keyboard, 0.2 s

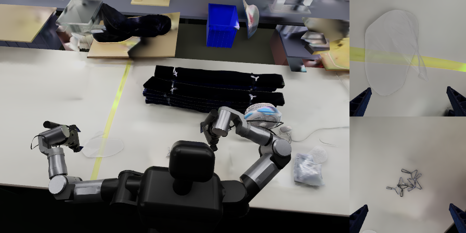R 190 1026 514, -6 98 18, 34 19 -92, 102. L -567 1123 564, -3 92 38, -26 -37 89, 96. Camera 1343, 1 84 55, 100 -1 0

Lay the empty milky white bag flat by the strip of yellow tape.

L> d1 r12 s1 k5 e3 j2 z8
